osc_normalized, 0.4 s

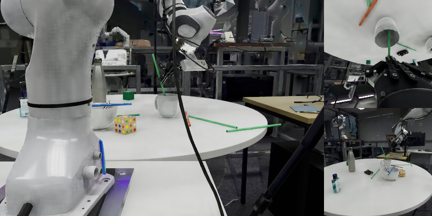R 663 -191 164, 45 48 -75, -70 71 3, 8. Camera -490 -190 262, 98 0 -19, 0 -100 0

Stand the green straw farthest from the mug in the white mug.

[-0.005, -0.001, -0.064, -0.003, -0.003, 0.005, 0.82]
